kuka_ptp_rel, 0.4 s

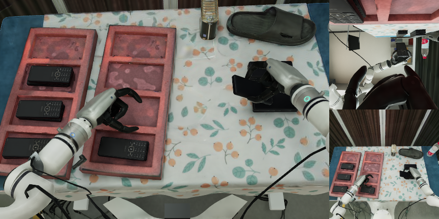R joints 36 -75 14 -96 -49 42 -2, 429 -183 119, 0 90 -44, 100 1 0, 54, tips -36 88 124, -51 132 138, -41 82 79, -53 83 61, -69 81 50. L joints 11 -112 -56 -103 -28 8 134, 350 106 126, -6 -98 -21, 100 -6 2, 68, tips 36 84 124, 57 139 138, 53 77 89, 60 78 64, 75 77 52. Camera 1 -3 890, 43 5 -90, 2 -100 -4

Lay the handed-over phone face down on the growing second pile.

R: PTP_REL {A1 12.01, A2 -5.01, A3 -11.20, A4 2.51, A5 22.41, A6 12.88, A7 -26.88}
R: GRIP(37.7)
L: PTP_REL {A1 14.06, A2 -4.50, A3 3.81, A4 -10.59, A5 19.49, A6 12.00, A7 12.27}
L: GRIP(75.3)
